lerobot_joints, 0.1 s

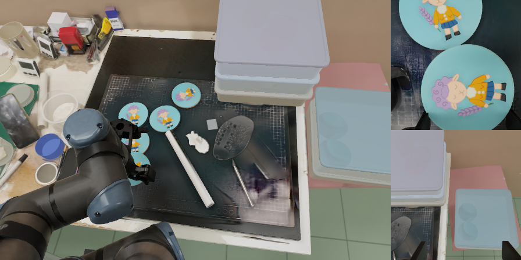R joints -73 -54 -111 -77 82 15, 376 -313 434, 49 0 -87, -1 -100 0, 87. L joints -61 -67 -155 -48 90 29, 263 243 37, 0 0 -100, 1 -100 0, 87. Camera 59 0 757, 46 11 -88, 12 -99 -6
{"right_j1.pos": -72.8, "right_j2.pos": -53.6, "right_j3.pos": -111.3, "right_j4.pos": -76.8, "right_j5.pos": 82.0, "right_j6.pos": 15.1, "right_grip.pos": 100, "left_j1.pos": -61.0, "left_j2.pos": -66.8, "left_j3.pos": -155.1, "left_j4.pos": -47.9, "left_j5.pos": 89.9, "left_j6.pos": 28.6, "left_grip.pos": 99}

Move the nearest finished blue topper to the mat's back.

{"right_j1.pos": -72.8, "right_j2.pos": -53.6, "right_j3.pos": -111.3, "right_j4.pos": -76.8, "right_j5.pos": 82.0, "right_j6.pos": 15.1, "right_grip.pos": 100, "left_j1.pos": -61.0, "left_j2.pos": -66.5, "left_j3.pos": -154.9, "left_j4.pos": -48.6, "left_j5.pos": 89.9, "left_j6.pos": 28.6, "left_grip.pos": 84}
